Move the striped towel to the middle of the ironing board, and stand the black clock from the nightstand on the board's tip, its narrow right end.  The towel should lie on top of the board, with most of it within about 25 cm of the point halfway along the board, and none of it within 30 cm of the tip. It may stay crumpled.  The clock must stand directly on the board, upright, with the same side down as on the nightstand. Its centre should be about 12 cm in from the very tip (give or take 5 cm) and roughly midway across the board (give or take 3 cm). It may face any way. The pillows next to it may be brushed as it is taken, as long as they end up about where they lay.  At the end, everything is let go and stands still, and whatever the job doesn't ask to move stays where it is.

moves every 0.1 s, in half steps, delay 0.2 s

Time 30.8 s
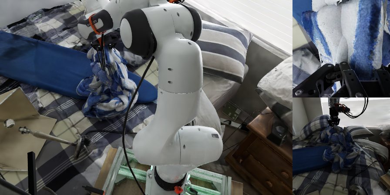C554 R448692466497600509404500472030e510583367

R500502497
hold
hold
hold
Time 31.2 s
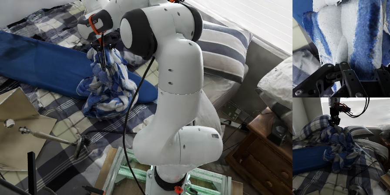C554 R449692465498600509404500472030e510582366

R498502504
R498502504
R498502504
R498502504
R498502504
R498502504
R498502504
R498502504
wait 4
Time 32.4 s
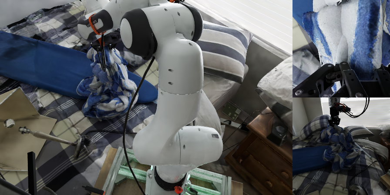C554 R448692465498600509404500472030e510583366

hold
R501530502
R502558503
R504584502
R504594502
R504576502
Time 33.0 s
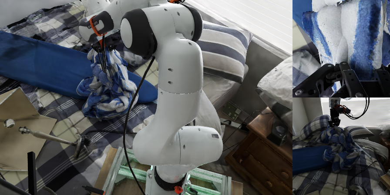C554 R449697465496600509404498472030e510584368

R503564500501498494490
R503554500501498494490
R504550499502498493490
R506546501502498493490
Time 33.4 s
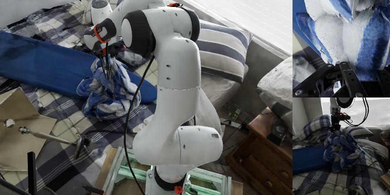C554 R449708466495600508404497473030e510588372

R506538501502498493490
R504528499501498494523
R504518499501498494523
R504514499501498494523
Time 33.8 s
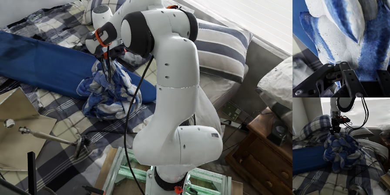C554 R449712466495600508404497473030e510590374

R503512500502498493515
R503512500502498493505
R502510499
R500508500
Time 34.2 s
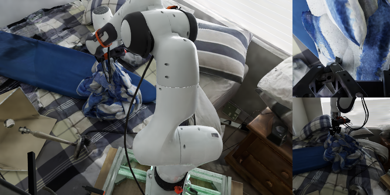C554 R449713466496600509404499472053e509590374

R501504502
hold
hold
hold
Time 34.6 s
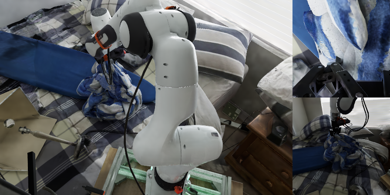C554 R449714465498600509404501472052e509590374

hold
R498504504
R498510507
R496514508
R496518511
R494520512
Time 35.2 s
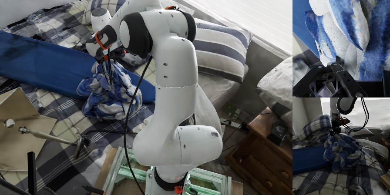C554 R450715466498600509404501472052e509591375

R494518512
R494514512500500500460
R496508511500500500460
R496504508501500502460
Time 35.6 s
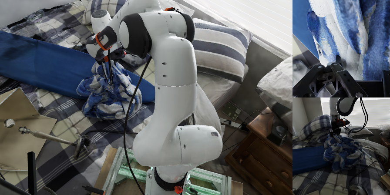C554 R449717466498600509404501472050e508592376

R499502506500500500462
R501502504500500500470
R501502504500500500470
R501502504500500500470
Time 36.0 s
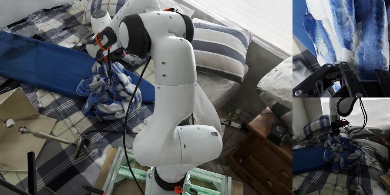C554 R449717467498600509404501472031e508593376

hold
hold
hold
hold
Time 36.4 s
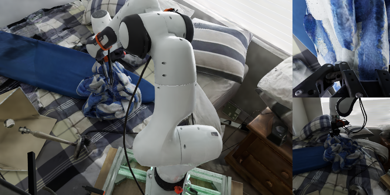C554 R449718467498600509404501472031e508593376

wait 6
R499470498
R499440498
R499412498
R498388494
R490366490500496503490
R486354488501490504490
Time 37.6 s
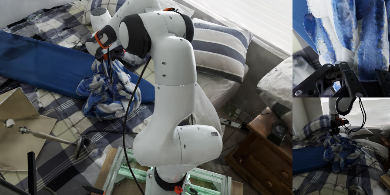C554 R449712470499599511404502472031e508591375

R484352485504488505490
R482352486504486505490
R479356486504486505490
R479356486504484505490
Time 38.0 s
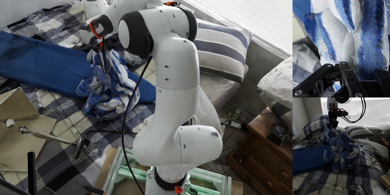C554 R445694471497599514405502468031e509586369

R479358489504484505490
R480358487504484505490
R480358487504484505490
R478360487504484505490
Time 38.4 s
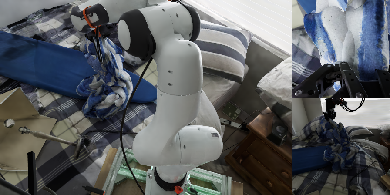C554 R441675472495598518408502462031e509581364

R486396485501488504490
R494432482498492504490
R501462482495494504490
R504478482495496504490
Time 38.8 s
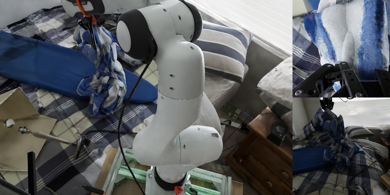C554 R438660473493597521410502457031e509578360

R502480483495496504490
R501480482495496504490
R501480484
R502482489
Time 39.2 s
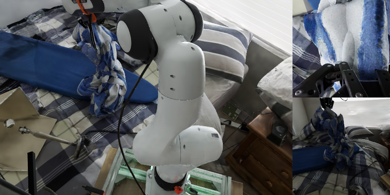C554 R438660472491598520410501456031e509578359

R501488492
R501494494
hold
R502504499
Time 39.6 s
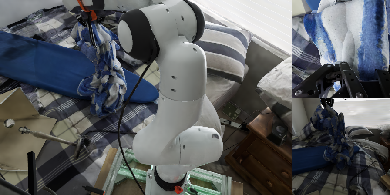C554 R438657471490598519411500455031e510577358

R503506500
R503506500
R502506499
R500504500
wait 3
R487494510504500502490e496502501
R458466537513498510490e486508508
R412424572527496522490e472516516
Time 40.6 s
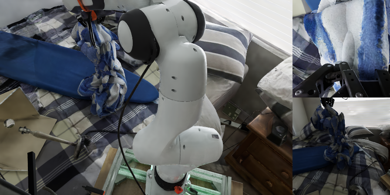C554 R439657470491598518411500455031e509577358

R361372608543492533490e452528526
R318322631554488542490e431542535
R355362603541490531490e441540535
R338342600548488534490e429550539
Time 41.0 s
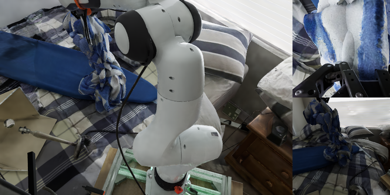C554 R425642480478591534412496452031e506578359

R317312593557484539490e415560537
R351350575546488531490e428554534
R333322551551486531490e416560528
R324300526558484534490e409562522
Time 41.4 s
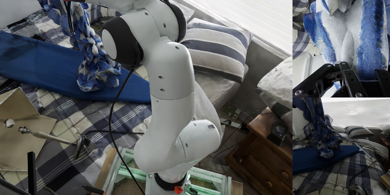C554 R403617490460575553416494446031e497582360

R360342521548486527490e425554520
R359338496547486525490e422556514
R374350485545486523490e428554512
R395372487540488520490e438550512
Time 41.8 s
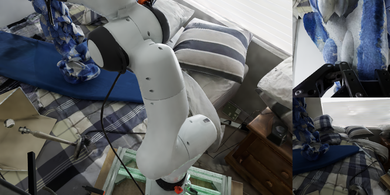C554 R383592490447556564421495439031e489586360

R427416493530492513490e452542513
R455456507519496508490
R474478515514498505490
R480486517511500504490
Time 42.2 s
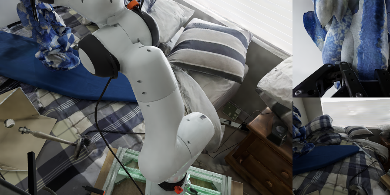C554 R372578486441544568424498435031e483588360

R481486515511500504490
R480484510511498504490
R479484506508498504490
R485484504505500504490
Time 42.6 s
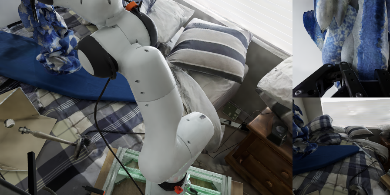C554 R371578488441542569424499435031e482590361

R493484500
R498488501
R503494500
R506500501
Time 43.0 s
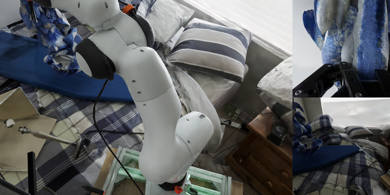C554 R369576488440539569425500434031e480592362

R504504499
R503504500
R502504499
R502504499
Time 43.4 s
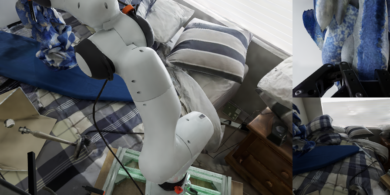C554 R369576488440539570424500435031e480592362

R502504499
R503502498
R503502498
R503502498
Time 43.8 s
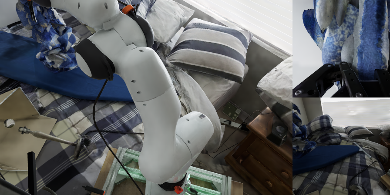C554 R369576488440539570424500435031e480592362

R503502498
R503502498
R503502498
R503502498
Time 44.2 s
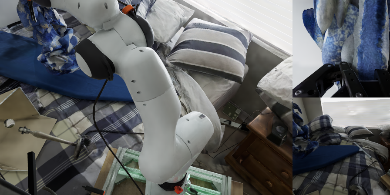C554 R369576488440539570424499435031e480592362

hold
hold
hold
hold
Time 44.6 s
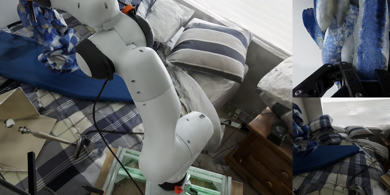C554 R369577488440539570424499435031e480592362

hold
hold
hold
hold
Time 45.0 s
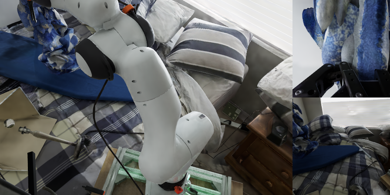C554 R370576488440539570424499435031e480592362

hold
hold
hold
hold
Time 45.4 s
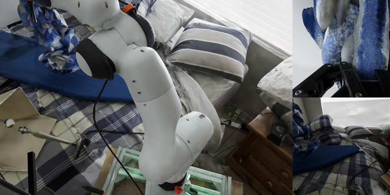C554 R370576488440540569424499435031e481592361

hold
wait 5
R492530509499500498490e494512509
R475610527494498495490e480538523
R451728547486498488490e463578543
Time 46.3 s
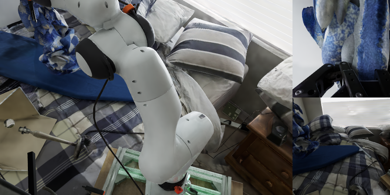C554 R370577488440540570424500435031e480593362

R454704545488498491490e463574541
R441790552486498488490e451614555
R457708535492498493490e463590541
R456794531487498490490e455622547
